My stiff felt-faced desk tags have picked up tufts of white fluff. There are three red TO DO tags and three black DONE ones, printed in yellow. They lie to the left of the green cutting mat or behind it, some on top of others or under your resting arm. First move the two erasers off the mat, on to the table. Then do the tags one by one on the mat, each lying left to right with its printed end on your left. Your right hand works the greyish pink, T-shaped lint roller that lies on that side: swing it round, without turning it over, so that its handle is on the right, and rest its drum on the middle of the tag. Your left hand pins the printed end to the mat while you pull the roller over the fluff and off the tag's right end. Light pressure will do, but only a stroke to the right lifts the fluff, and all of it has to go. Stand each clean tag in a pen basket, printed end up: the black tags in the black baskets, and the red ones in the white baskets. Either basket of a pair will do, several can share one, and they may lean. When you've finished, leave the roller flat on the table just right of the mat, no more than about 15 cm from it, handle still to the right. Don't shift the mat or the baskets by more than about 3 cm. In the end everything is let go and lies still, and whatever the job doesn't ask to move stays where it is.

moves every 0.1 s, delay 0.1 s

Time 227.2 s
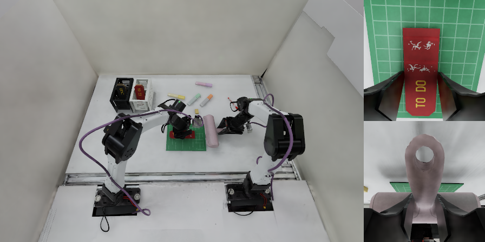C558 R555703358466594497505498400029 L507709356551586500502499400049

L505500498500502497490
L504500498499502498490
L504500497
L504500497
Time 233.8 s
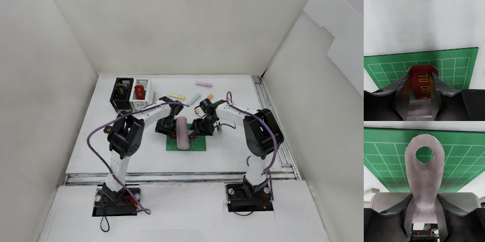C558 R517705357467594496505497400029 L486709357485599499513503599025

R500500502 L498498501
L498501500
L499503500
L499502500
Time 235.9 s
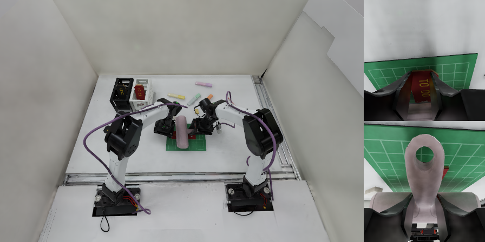C558 R516706358466594498505499400029 L484711356485599500512502599025

R504521497499500496490 L500518500
R505519497500500495490 L500518500
R507518497500500493490 L500518500
R508517496500500492490 L499518500
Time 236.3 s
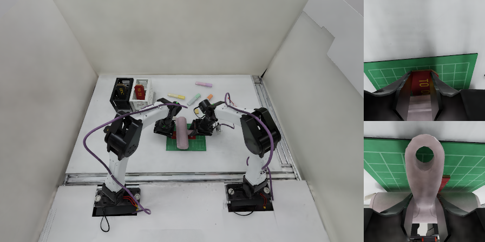C558 R517709358467595497504499400029 L484711356485599500512501599025

R509517496500500491490 L499518500
R512519496499500491490 L499518500
R515520496500500490490 L499518500
R519521496500500490490 L499518500
R523521496500500490490 L499518500
R527521496499500490490 L499518500
R529521494499500489490 L500518500
R533521494499500489490 L500518500
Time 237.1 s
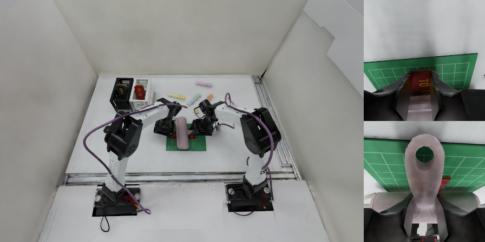C558 R517709358467594498505499400029 L484711356485599500512501599025

R535520495499501488490 L499518500
R538520495500501488490 L499518500
R542520494500501486490 L499518500
R544519494500501486490 L499518500
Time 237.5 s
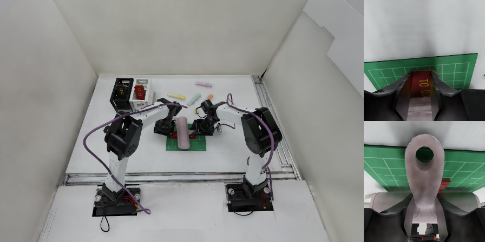C558 R518709359464593497506500400029 L484711356485599500512501599025

R544519494499501485490 L499518500
R543519493499501485490 L499518500
R543519492499501485490 L499518500
R543519492499501485490 L499518500
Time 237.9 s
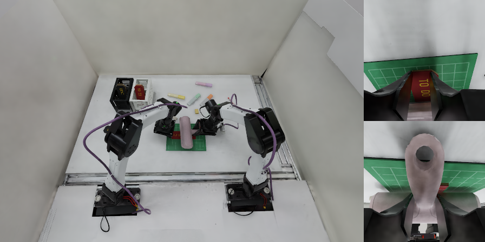C558 R522709359464593498505500400029 L484711356485599500512501599025

R543519492499500485490 L499518500
R542519491499500485490 L499518500
R543520491499500485490 L499518500
R544520490498500484490 L499518500
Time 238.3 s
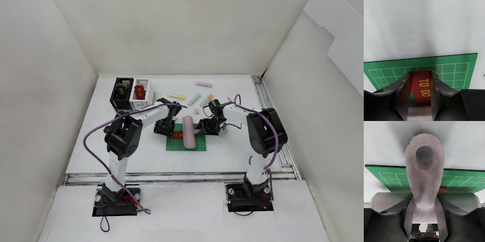C558 R526709360463593499505501400029 L484711357485599500512501599025

R543520490498500484490 L499518500
R543519490498500484490 L499518500
R544520489498500484490 L499518500
R545520489498500484490 L499518500
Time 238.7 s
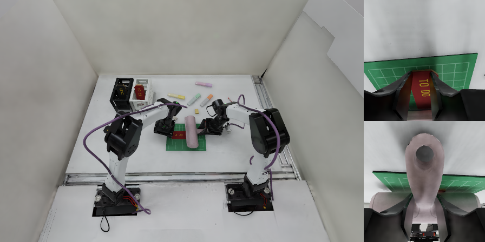C558 R530709360463593499505501400029 L484711357485599500512501599025

R544520488498500484490 L499518500
R544517488498500487490 L499518500
R546514488497499489490 L499518500
R547511488497499491490 L499518500
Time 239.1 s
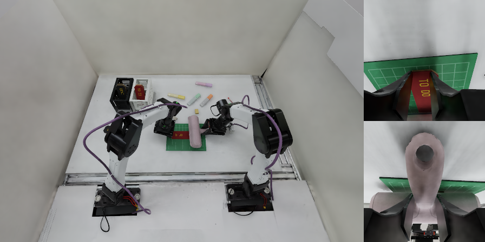C558 R535710360463593500504501400029 L484711357485599500512501599025

R543506488497498494490 L499518500
R537498487498497498490 L501508500
R534492486498496499490 L504498500
R537484486498497499490 L504491501
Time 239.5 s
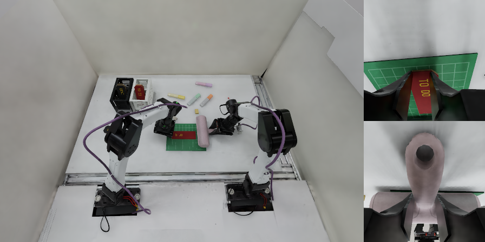C558 R547710361465594499502500400029 L484711357485599500512501599025

R537478486498496499490 L505485501
R534473488499496499490 L504483500
R523477491500496499490 L502488498
R511483492500496499490 L504493497498499495540
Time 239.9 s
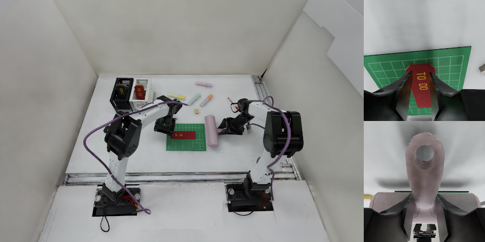C558 R558706360466594498501499400029 L485707358485599501512501599025

R503490490499496499490 L507497497498497488540
R500493491499497500490 L510498498498495481540
R500493494 L512496500499494476520
R500493495 L516491505501494473515
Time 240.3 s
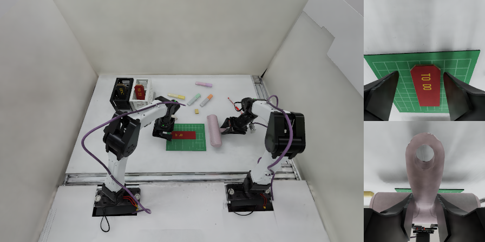C558 R560705359466594498503499400029 L485709355492600495509505599072

R500494496 L521488507503495471506
R500495497 L523489507503496471500
R500498499 L523490506503496471500
L520493506503498477500
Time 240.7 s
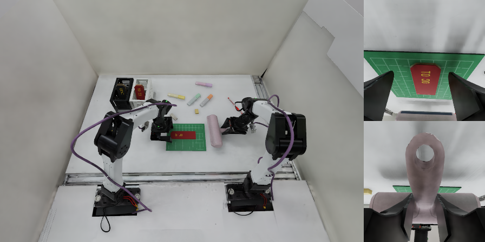C558 R560703358466594497504499400029 L486709355514599494502506600082

L517496507504499484500
L515494508505500489500
L513497507504501492500
L510499505503501494500
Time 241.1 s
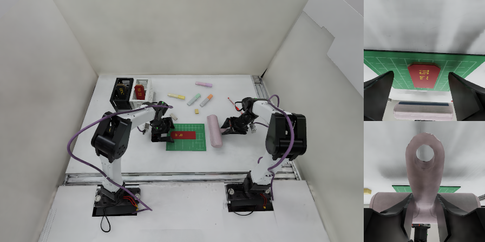C558 R560703358466594497505499400029 L489711356526597496500505600082

L509500503503501495500
L507503502502501496500
L506505501501501496500
L507505502501501496500
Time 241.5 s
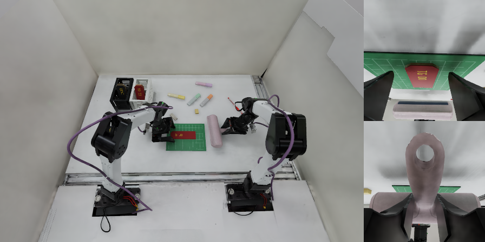C558 R560703358466594497505499400029 L489711356527596497500503600082

L507506501501501496500
L506506501500501497500
L506505500
L506504500
